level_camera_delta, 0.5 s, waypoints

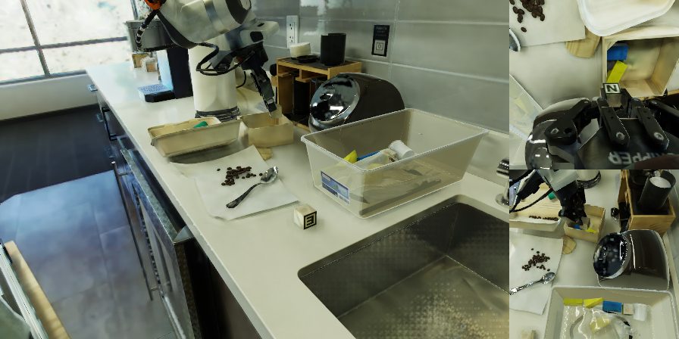R 27 259 890, 31 95 5, -19 1 98, 29. Camera 377, -3 45 89, 100 6 0

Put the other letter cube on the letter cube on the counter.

R491483268500477501472
